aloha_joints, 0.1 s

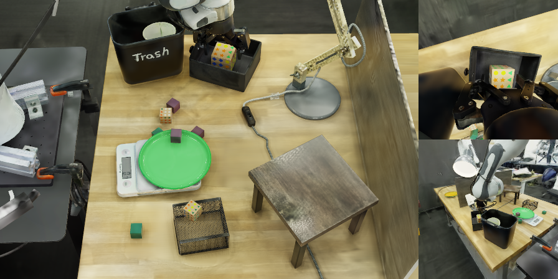R joints 38 40 -12 -117 23 162 115, 561 250 53, 12 6 -99, 95 -31 9, 87. Camera 485 -914 1225, 2 60 -80, 100 -4 0
[0.663, 0.692, -0.209, -2.035, 0.393, 2.819, 1.999, 0.99]

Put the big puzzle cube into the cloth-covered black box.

[0.689, 0.631, -0.242, -2.059, 0.371, 2.777, 2.016, 1.00]
